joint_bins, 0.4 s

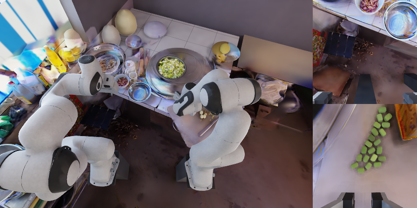R joints 7 15 6 -154 -6 168 110, 388 -212 62, -1 1 -100, -73 -68 0, 19. L joints -1 -39 0 -158 0 119 46, 329 304 321, 0 1 -100, -3 -100 -1, 78. Camera -176 -14 1142, 48 0 -88, 4 -100 2

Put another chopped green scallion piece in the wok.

129 128 127 128 129 128 128 65 128 128 128 128 128 128 128 255
